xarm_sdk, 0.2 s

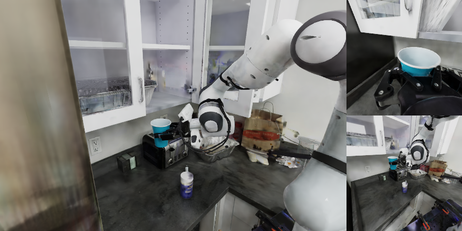R 603 174 387, 71 67 -22, 69 -73 2, 81. Camera -89 473 738, 82 -46 -34, -48 -87 0
arm.set_servo_cartesian([602.5, 173.8, 387.3, 176.1, -77.0, 47.3])
arm.set_gripper_position(787)

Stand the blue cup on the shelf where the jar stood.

arm.set_servo_cartesian([610.9, 120.5, 448.4, 179.8, -76.1, 36.2])
arm.set_gripper_position(790)
